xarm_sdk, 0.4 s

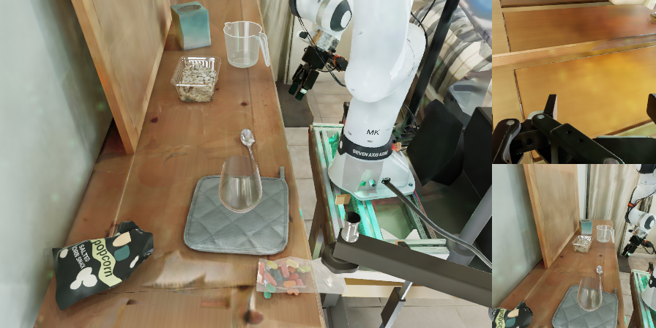R 143 -341 -48, 44 37 -82, -15 93 34, 87. Camera 286 736 610, 1 -75 -67, -100 -2 0
arm.set_servo_cartesian([142.7, -340.8, -48.2, 157.5, 27.9, 178.5])
arm.set_gripper_position(847)

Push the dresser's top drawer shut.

arm.set_servo_cartesian([141.6, -340.6, -46.8, 157.6, 27.7, 178.2])
arm.set_gripper_position(850)
